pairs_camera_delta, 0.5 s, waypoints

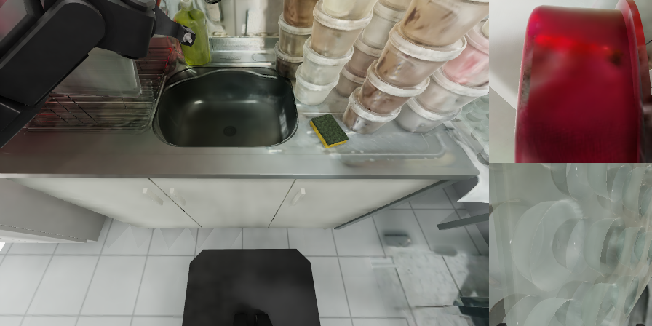R 687 -22 395, 0 -48 88, -2 -88 -48, 54. L -213 -325 354, -29 -77 56, -51 62 59, 99. Base. Camera 398, 0 -49 -87

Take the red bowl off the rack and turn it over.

R: position x=-86 y=+27 z=-38 rotation rx=+10.7 ry=-12.7 rz=+3.7 grip=+1 | L: position x=-14 y=-34 z=+29 rotation rx=-1.1 ry=-1.0 rz=+0.0 grip=+1 | base forward=+0 left=+0 turn_left=-0.1
